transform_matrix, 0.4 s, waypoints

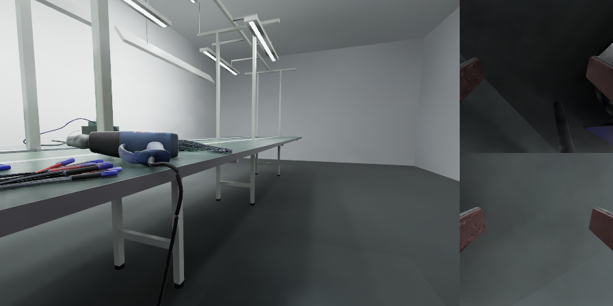R 370 -414 -428, 24 4 -97, 60 -79 11, 94. L 375 186 -518, -2 10 -100, -80 -60 -4, 94. Base. Head 0 4. Camera 85 2 70, 100 1 -9, 1 -100 0
right matrix: 0.762 0.603 0.235 0.370 0.612 -0.790 0.043 -0.414 0.212 0.112 -0.971 -0.428; gripper: 0.094
left matrix: 0.602 -0.798 -0.019 0.375 -0.794 -0.601 0.095 0.186 -0.088 -0.042 -0.995 -0.518; gripper: 0.094
base: 0.000 0.000 0.000
head: 0.000 0.073

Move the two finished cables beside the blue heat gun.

right matrix: 0.762 0.603 0.235 0.370 0.612 -0.790 0.042 -0.414 0.211 0.112 -0.971 -0.429
left matrix: 0.603 -0.798 -0.020 0.375 -0.793 -0.602 0.096 0.186 -0.088 -0.042 -0.995 -0.517
base: 0.007 -0.018 -0.040
